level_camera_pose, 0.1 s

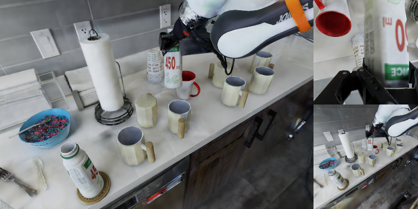R 40 263 592, -31 79 53, -93 -12 -36, 55. Camera 521, -3 65 76, 100 5 0
R510566398469579553407488464055

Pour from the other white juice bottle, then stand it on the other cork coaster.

R506567385468583546408484465015
